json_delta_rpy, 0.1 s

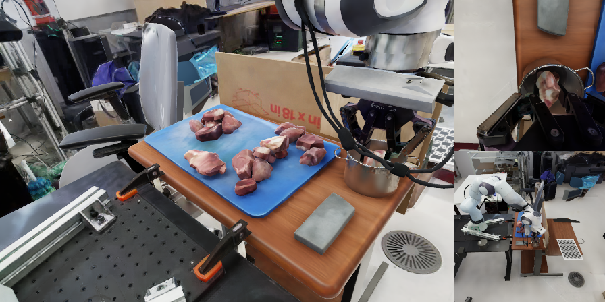R 615 -210 57, 0 0 -100, -3 100 0, 34. Camera 169 -349 358, 52 66 -54, 73 -67 -11

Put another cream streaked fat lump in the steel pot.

{"arm": {"position": {"x": 1.5, "y": -0.2, "z": -0.9}, "rotation": {"roll": 0.1, "pitch": -0.2, "yaw": -0.1}, "grip": 0.06}}
